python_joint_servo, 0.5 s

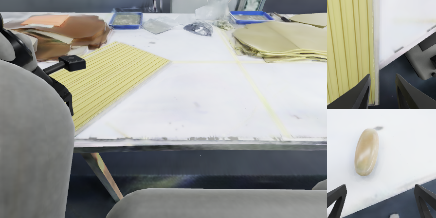R joints 42 69 86 -104 67 71 -20, 351 -635 91, 68 -25 -69, -34 -94 0, 89. L joints -49 112 -37 -143 74 61 -23, 345 311 111, 17 -10 -98, -57 -82 -2, 32. Torso joints 439. Base. Camera 65 61 413, 69 0 -72, 1 -100 1
right.servo_j([0.734, 1.203, 1.500, -1.824, 1.163, 1.237, -0.343])
right.gripper.move(0.089)
left.servo_j([-0.855, 1.962, -0.641, -2.496, 1.294, 1.064, -0.404])
left.gripper.move(0.032)
torso.move(0.439)
base.move(0.000, 0.000, 0.000)

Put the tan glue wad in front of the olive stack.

base.move(0.023, 0.007, 0.001)
